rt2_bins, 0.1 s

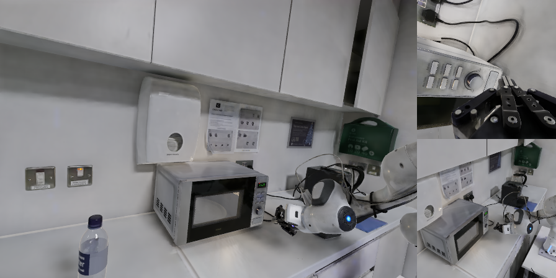R 445 251 73, 87 -15 -48, -50 -33 -80, 0. Camera -119 960 484, 86 -51 -10, -50 -86 10

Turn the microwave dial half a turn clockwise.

0 130 130 130 97 128 147 255
